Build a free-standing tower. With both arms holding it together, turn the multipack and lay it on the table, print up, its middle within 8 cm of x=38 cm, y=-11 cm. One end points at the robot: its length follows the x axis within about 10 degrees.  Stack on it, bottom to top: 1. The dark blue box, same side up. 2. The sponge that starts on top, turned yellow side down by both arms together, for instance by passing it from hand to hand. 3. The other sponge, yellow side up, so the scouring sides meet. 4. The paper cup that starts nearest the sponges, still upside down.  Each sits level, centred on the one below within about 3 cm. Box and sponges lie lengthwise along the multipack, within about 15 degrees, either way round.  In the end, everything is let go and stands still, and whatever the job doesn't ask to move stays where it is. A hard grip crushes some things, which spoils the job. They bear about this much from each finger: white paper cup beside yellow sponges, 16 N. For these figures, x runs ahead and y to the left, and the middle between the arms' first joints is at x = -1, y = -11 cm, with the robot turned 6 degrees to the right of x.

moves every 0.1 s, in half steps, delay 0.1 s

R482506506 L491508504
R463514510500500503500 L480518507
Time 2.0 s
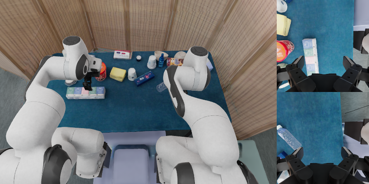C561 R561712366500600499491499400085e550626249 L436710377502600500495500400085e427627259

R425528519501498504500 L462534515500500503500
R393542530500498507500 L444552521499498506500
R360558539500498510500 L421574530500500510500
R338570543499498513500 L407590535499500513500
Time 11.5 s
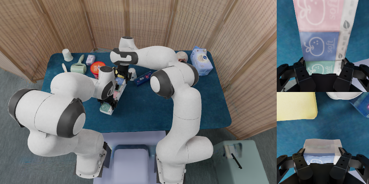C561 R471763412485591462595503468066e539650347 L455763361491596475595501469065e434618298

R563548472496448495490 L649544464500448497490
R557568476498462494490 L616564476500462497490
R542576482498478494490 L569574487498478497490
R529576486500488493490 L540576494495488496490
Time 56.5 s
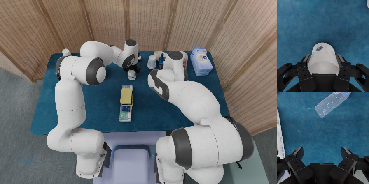C561 R544735381500600501600500497085e550619274 L491773441500600501599500484056e440644354

L499334491
L499310486
L493316446494504499500
L489330409494506499500
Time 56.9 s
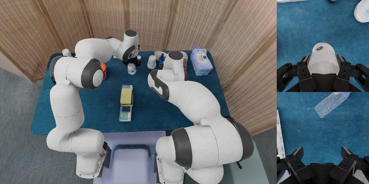C561 R544735381500600501600500497085e550619274 L491749440500600502599501487056e439635343

L483376360494506499500
L474414324494506499500
L466450300494506499500
L462472290496506501500
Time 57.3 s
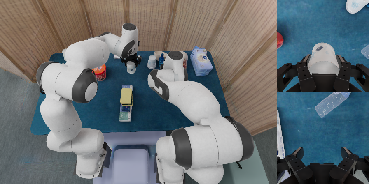C561 R544735381500600501600500497085e550619274 L490733425500600501599500487056e439625326

L463482298498506501500
L464484309502506499500
L472496335504506499500
L477508356506508498500
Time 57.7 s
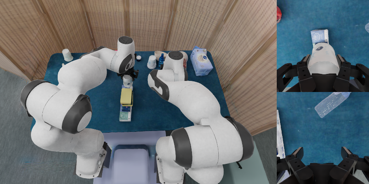C561 R544735381500600501600500497085e550619274 L484732393499600497599501488056e438619298

L487528401506508498500
L496546436505508496500
L505546469502508496500
L512542489499508496500
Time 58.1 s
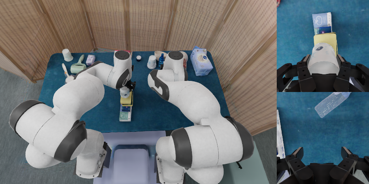C561 R544735381500600501600500497085e550619274 L481736381498600500599502488056e437619284

L518526497498508494500
L524512502498508494500
L525504504496508495500
L526500506496508495500
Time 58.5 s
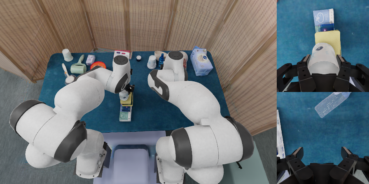C561 R544735381500600501600500497085e550619274 L479741379498600501599502488056e438619284

L528500505496508495500
L528500505496508495500
L525500507496508495500
L519500509498506497500
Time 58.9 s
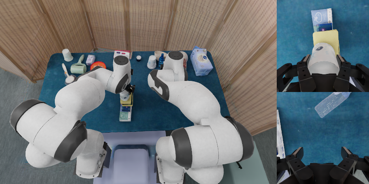C561 R544735381500600501600500497085e550619274 L481741379499600501599501486056e438619285

L510500507
L504500505
hold
hold
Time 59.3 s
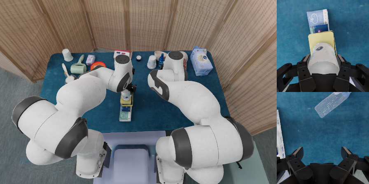C561 R544735381500600501600500497085e550619274 L483741380500600500599500484056e438619287

L496498501
L497498500
hold
hold
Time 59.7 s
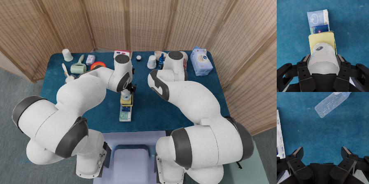C561 R544735381500600501600500497085e550619274 L483741380500600500599500484056e438619287

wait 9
L498502497
L498506497
L498506497500498500529
L498506497500498500529
L496504495500498500525
L495502494500498500516
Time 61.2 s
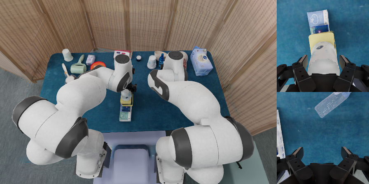C561 R544735381500600501600500497085e550619274 L483741380500600500599500484074e438619287

L495494494500498500506
L494486492
L494472492
L493462490
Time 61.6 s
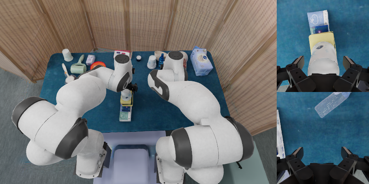C561 R544735381500600501600500497085e550619274 L483740380501600500599500484085e438619286

L496424495
L500390500
L482368503
L461360501
